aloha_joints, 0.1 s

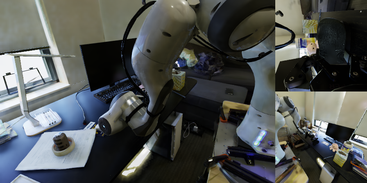R joints 60 54 -33 -111 -38 114 57, 505 13 74, 6 -95 -29, -2 29 -96, 67. Camera 154 598 499, 51 -74 -44, -84 -54 -5
[1.047, 0.948, -0.583, -1.944, -0.664, 1.985, 1.003, 0.76]

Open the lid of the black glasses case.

[1.042, 0.951, -0.579, -1.944, -0.662, 1.993, 1.000, 0.91]
